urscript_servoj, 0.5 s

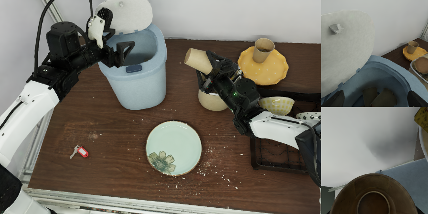R joints 33 122 70 56 0 114, 501 -70 207, 83 55 7, -16 37 -92, 73. L joints -18 101 90 -8 20 6, 502 180 320, 75 -59 -30, -62 -78 0, 80. Camera -2 7 862, 46 8 -89, 4 -100 -7
servoj([0.5740, 2.1314, 1.2231, 0.9805, 0.0033, 1.9948]) # right
rq_move(58) # right
servoj([-0.3139, 1.7615, 1.5783, -0.1340, 0.3489, 0.1116]) # left
rq_move(39) # left

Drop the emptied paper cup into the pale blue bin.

servoj([0.5331, 1.9810, 1.6221, 0.1776, -0.4950, 1.5076]) # right
rq_move(66) # right
servoj([-0.5789, 1.5770, 1.3348, 0.0522, 0.0650, 0.0155]) # left
rq_move(36) # left
